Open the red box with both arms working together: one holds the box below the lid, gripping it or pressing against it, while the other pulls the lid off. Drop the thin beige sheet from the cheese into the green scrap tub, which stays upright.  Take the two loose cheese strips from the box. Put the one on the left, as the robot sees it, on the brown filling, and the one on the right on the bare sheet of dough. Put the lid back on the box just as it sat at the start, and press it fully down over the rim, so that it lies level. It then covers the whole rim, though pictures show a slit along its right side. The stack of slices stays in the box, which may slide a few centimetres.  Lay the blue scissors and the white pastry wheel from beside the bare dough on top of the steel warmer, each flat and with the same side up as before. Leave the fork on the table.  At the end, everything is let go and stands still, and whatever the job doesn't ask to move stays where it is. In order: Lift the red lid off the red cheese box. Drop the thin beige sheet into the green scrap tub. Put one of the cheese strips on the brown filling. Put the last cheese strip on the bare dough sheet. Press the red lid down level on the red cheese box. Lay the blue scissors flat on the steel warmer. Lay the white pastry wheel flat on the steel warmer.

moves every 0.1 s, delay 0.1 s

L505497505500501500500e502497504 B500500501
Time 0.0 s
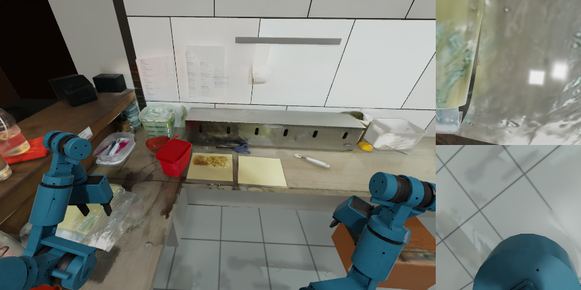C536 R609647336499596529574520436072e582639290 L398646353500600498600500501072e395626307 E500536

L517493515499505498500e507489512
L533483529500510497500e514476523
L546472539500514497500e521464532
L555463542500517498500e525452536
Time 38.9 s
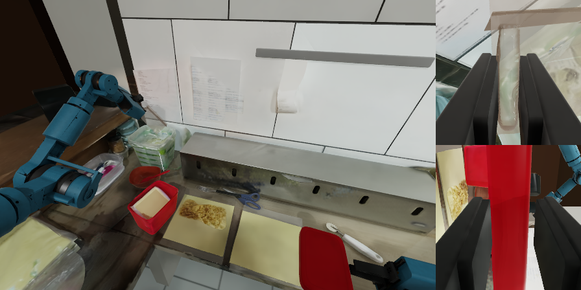C535 R583630301404500529500400499019e686580232 L413592450518567572566546440008e392581331 E500536

hold
L500500500500500500515
L500500500500500500515
L500500500500500500508
hold
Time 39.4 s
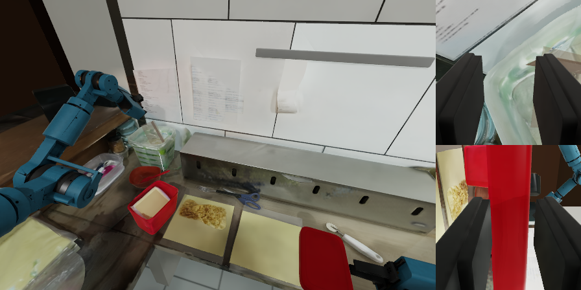C535 R583630301404500529500400499019e686580232 L413592450518567572566546440022e392581331 E500536

hold
hold
hold
hold
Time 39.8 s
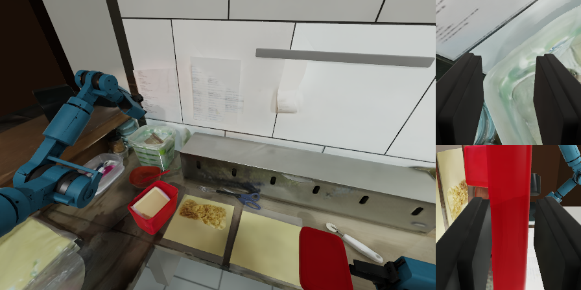C535 R583630301404500529500400499019e686580232 L413592450518567572566546440023e392581331 E500536

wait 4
L501503498499500500500e500501500
L507511491496499501500e502505499
L515520481493498501500e505509499
L521529472490497502500e507514497
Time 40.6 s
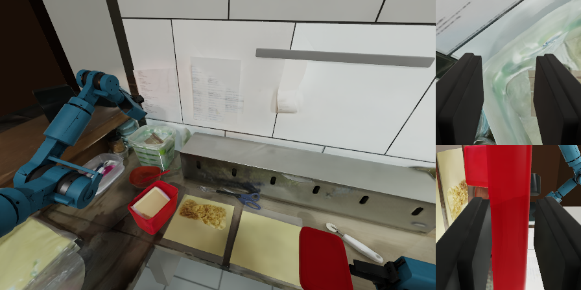C535 R583630301404500529500400499019e686580232 L414595447517570569567544440023e392582331 E500536

L525536463487496504500e510516497
L527540455486495505500e511519496
L527543447485494506500e512521494
L526542441485493507500e514523493
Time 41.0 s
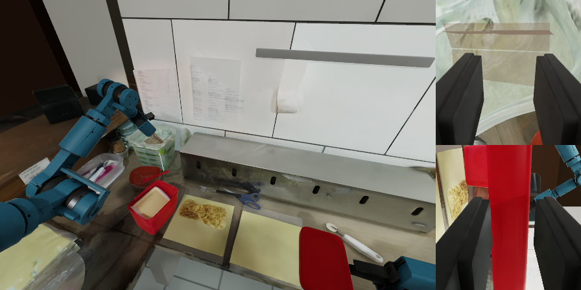C535 R583630301404500529500400499019e686580232 L424611429507584554569535437023e396589330 E500536

L524538437487492509500e515524492
L520535434488491510500e515524491
L516530434490491510500e515524490
L512524435492491510500e515523489
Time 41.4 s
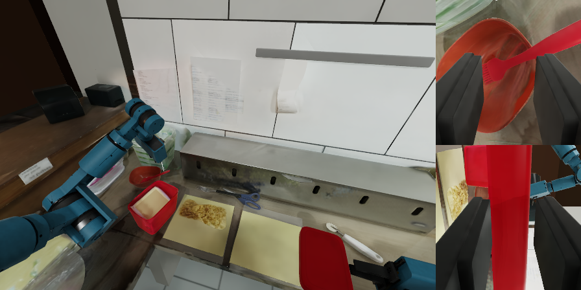C535 R583630301404500529500400499019e686580232 L433627401488592537574533441023e403599326 E500536

L508519439494491510500e514521489
L506514445496492510500e513519489
L503509452497494508500e512516490
L502506462499495506500e509514491
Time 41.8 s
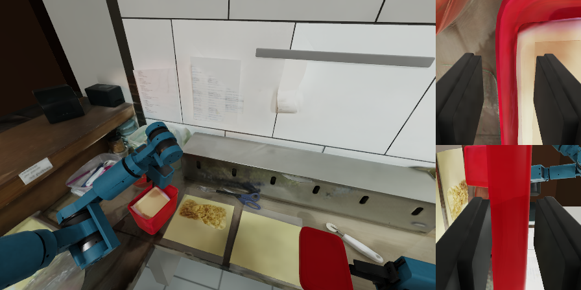C535 R583630301404500529500400499019e686580232 L435634375469592526576540449023e408608322 E500536

L501504473499496505500e507510494
L501502485500499503500e504505496
L500501495e501502498
hold
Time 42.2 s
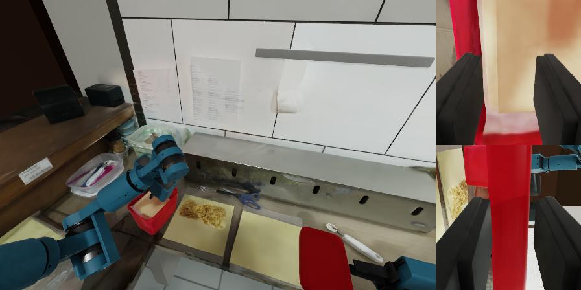C535 R583630301404500529500400499019e686580232 L435635365463590524576544452023e411611319 E500536

hold
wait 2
L497503501
L495507501
L494509501
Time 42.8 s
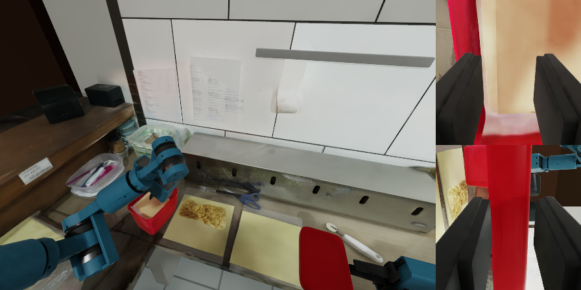C535 R583630301404500529500400499019e686580232 L435636365463590524576544452023e410612319 E500536

L494509502
L494510502
L494510502
L494510502
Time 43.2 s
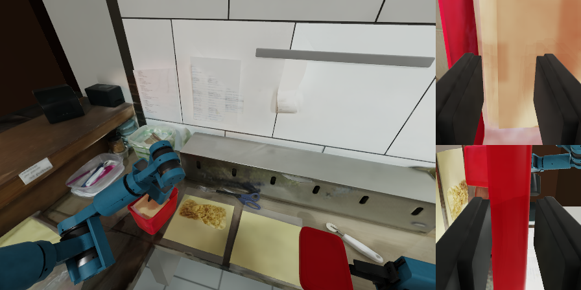C535 R583630301404500529500400499019e686580232 L432640366463590524576544452023e407614318 E500536

L495510502
L496509502
L496508502
L497506501
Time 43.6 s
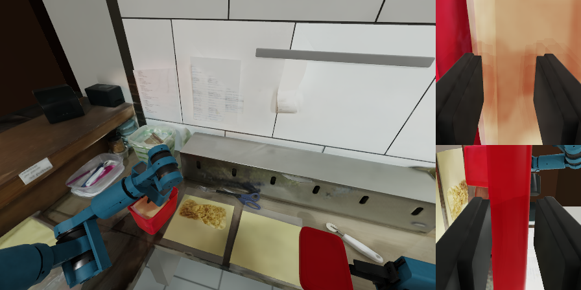C535 R583630301404500529500400499019e686580232 L431644367463590525576544452023e405616317 E500536

L498504501
L499502500499500500478
L500500500499500500478
L500500500500500500489
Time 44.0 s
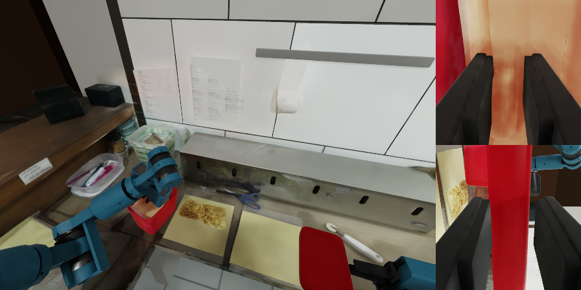C535 R583630301404500529500400499019e686580232 L430645367463590524576544452011e404616316 E500536

L500500500500500500493
L500500500500500500493
L500500500500500500493
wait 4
L500499500
L500497500
L501492500
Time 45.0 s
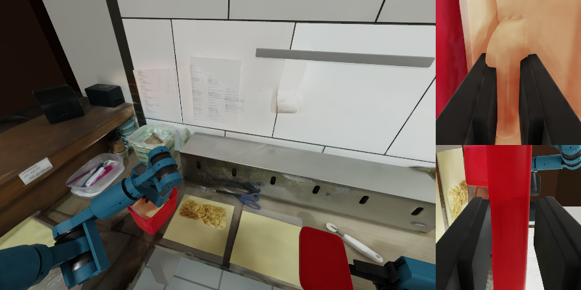C535 R583630301404500529500400499019e686580232 L430645367463590524576544452008e404616317 E500536

L502488499
L503487499
L504487499500500499493
L505488499499499497493
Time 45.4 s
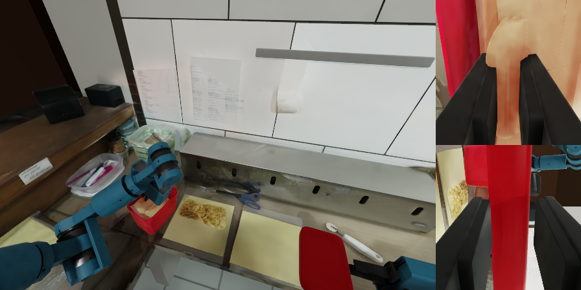C535 R583630301404500529500400499019e686580232 L430641366463590523576544452008e405614318 E500536

L505489499498499496493
L506489499497499495493
L506488500497499495493
L506488500498500496493
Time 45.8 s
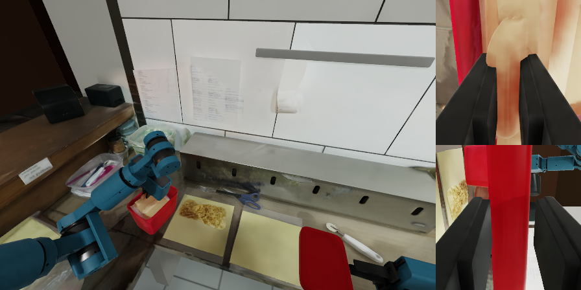C535 R583630301404500529500400499019e686580232 L433636366468593520579537451008e408612319 E500536

L506489499498500496493
L506489499498499496493e495486509
L507488500498499496493e493484510
L505487501499504498493
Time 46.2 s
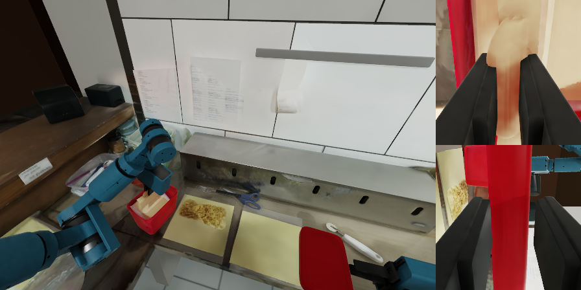C535 R583630301404500529500400499019e686580232 L436631365474595516581530451008e408607322 E500536

L505488500500509500493
L506488500502512501493
L506489500503514502493e487487508
L505489501503514503493e486486508
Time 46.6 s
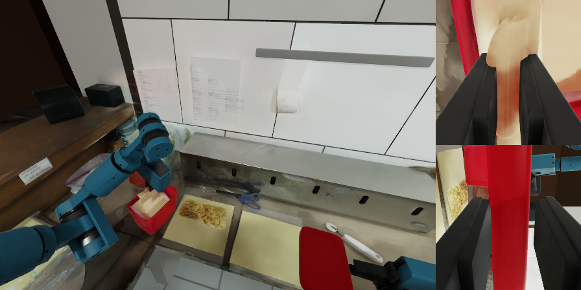C535 R583630301404500529500400499019e686580232 L439626365477595520573531439008e407603324 E500536

L504488502503514503493
L506488501502514503493
L505488500503514504493
L503493500502508502493
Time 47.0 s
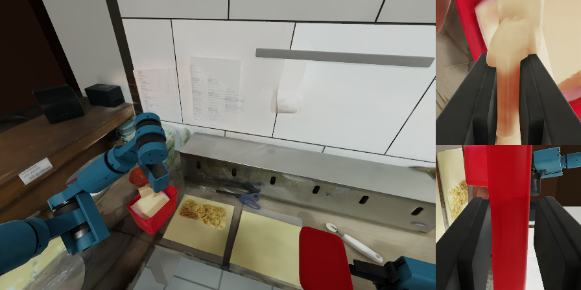C535 R583630301404500529500400499019e686580232 L441621365478593529557536426008e404599327 E500536

hold
hold
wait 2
L503501500500501500493e503502499
L510503499501505499493e509509496
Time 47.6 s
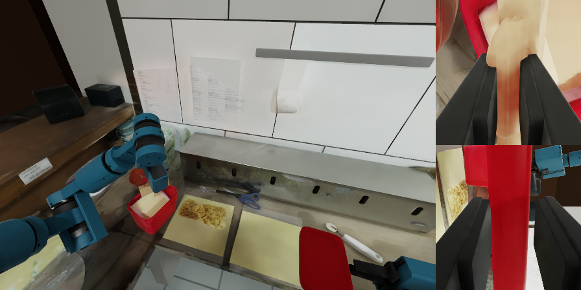C535 R583630301404500529500400499019e686580232 L442620365478592531553538424008e404599327 E500536

L519506498502509499493e517517491
L527508495502512498493e526523486
L531508493502514498493e531526482
L532507491502514498493e534527478
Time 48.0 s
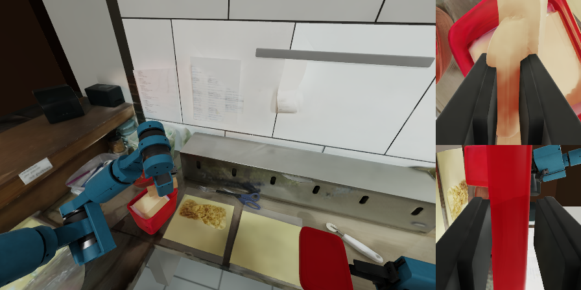C535 R583630301404500529500400499019e686580232 L450622365485591537541540418008e412605322 E500536

L531506489502513497493e535526476
L527505488502512497493e534524474
L522504488502510498493e532520475
L517503489501507499493e527515478
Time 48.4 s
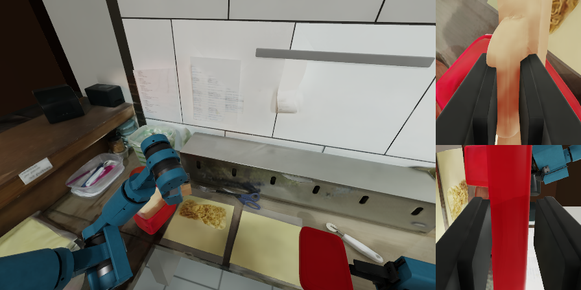C535 R583630301404500529500400499019e686580232 L462624361495590543525543413008e425616312 E500536

L512502491501505499493e520511482
L507501494500503499493e512506489
L502501497e504502496
hold
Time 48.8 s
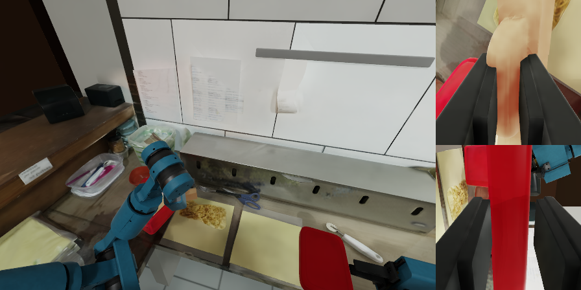C535 R583630301404500529500400499019e686580232 L466624357499590544519543412008e433620305 E500536

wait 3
L503505499501501500493e500505495
L510517497502505499493e503517482
L517531492503509499493e507530465
L521540486505511500493e510539449
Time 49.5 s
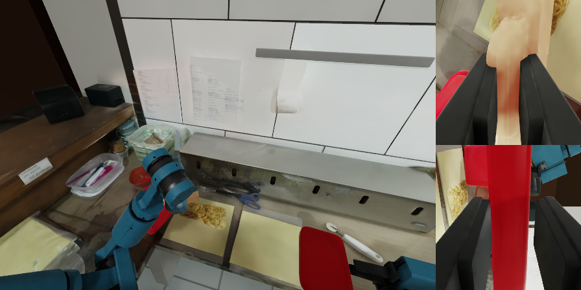C535 R583630301404500529500400499019e686580232 L469629357502589546515545412008e434625299 E500536

L522543481507513501493e511540437
L519540478508513502493e512537430
L514533476507512504493e515529427
L508524476507509505493e518519430
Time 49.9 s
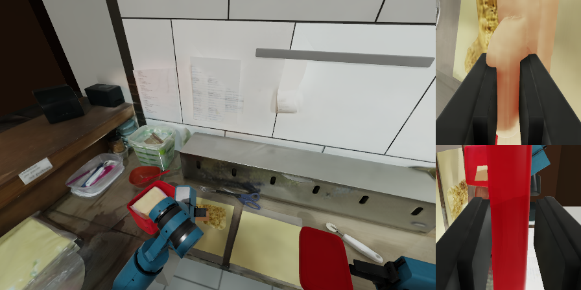C535 R583630302404500529500400499019e686580232 L477645350510582556497556417008e436641276 E500536

L505516480506507504493e520512437
L503510487503504503493e520504453
L501505494e519499471
Le519497478
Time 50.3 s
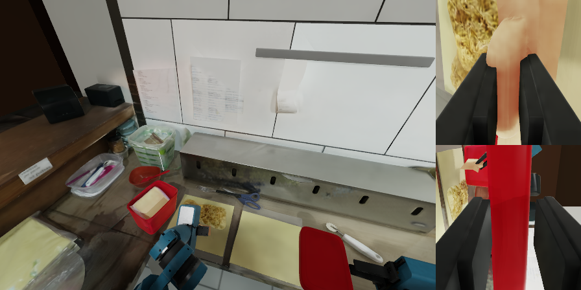C535 R583630302404500529500400499019e686580232 L479651343510579561487562423008e436647261 E500536

Le519496480
Le519496481
Le519496481
L501501506
L502503510
L501503512e489499518
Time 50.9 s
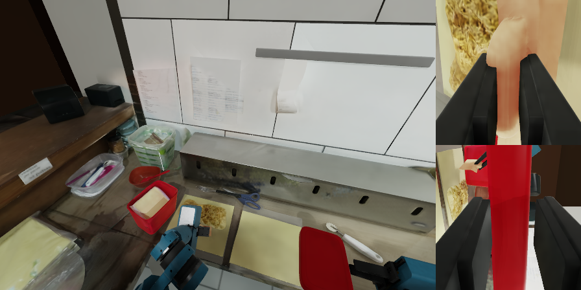C535 R583630302404500529500400499019e686580232 L480652344511579561486562423008e436647261 E500536

L501503512e486499521
L500502513
L501503512
L502503512
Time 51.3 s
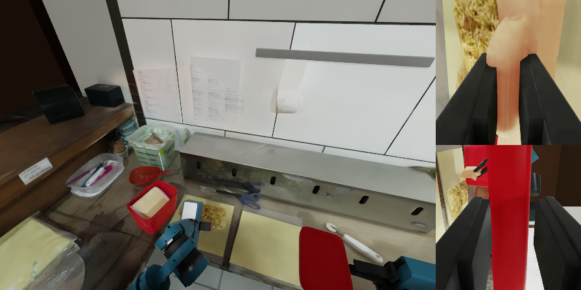C535 R583630302404500529500400499019e686580232 L481653349511579561486562423008e433646268 E500536

L501503512e489497518
L501503511e486497520
L500502513
L501503512
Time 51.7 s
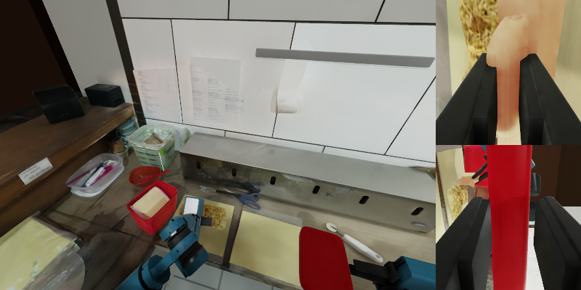C535 R583630302404500529500400499019e686580232 L481655354511579561486562423008e430645273 E500536

L502503512
L502503512e491496515
L501503511e489496517
L500503513
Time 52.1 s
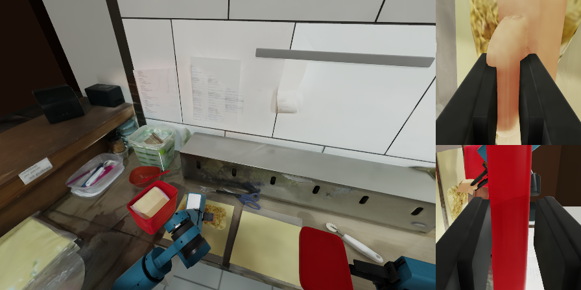C535 R583630302404500529500400499019e686580232 L483656359511579561487562422008e428644278 E500536

L501503512
L501503511
L502504511e493495512
L501505511e491495514
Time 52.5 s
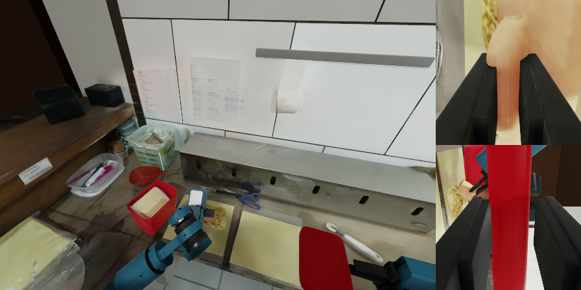C535 R583630302404500529500400499019e686580232 L484658364511579561486562423008e427642281 E500536

L500505512
L501505512
L501505511
L500503506500500500514
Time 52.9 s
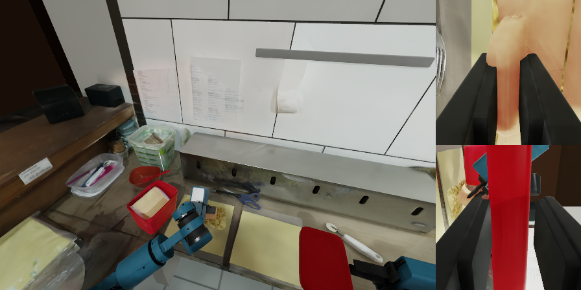C535 R583630302404500529500400499019e686580232 L485660369511578561486562423008e425640285 E500536

L500501501500500500514e496499504
L500500500500500500507e497499504
hold
hold
